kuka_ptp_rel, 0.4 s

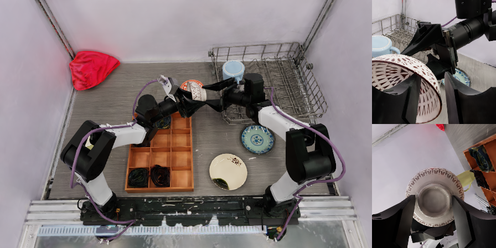R joints 13 93 55 11 -39 95, 386 -73 212, 53 78 -34, -50 -4 -86, 52. L joints -34 101 48 64 32 -19, 344 -45 241, 40 -90 17, -91 -36 21, 30. Camera -170 -5 965, 49 1 -87, -1 -100 -2

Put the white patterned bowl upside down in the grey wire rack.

R: PTP_REL {A1 -4.80, A2 0.36, A3 3.37, A4 -5.21, A5 0.01, A6 -5.79}
R: GRIP(11.4)
L: PTP_REL {A1 2.50, A2 -4.18, A3 -4.99, A4 0.60, A5 2.70, A6 -0.59}
L: GRIP(30.3)
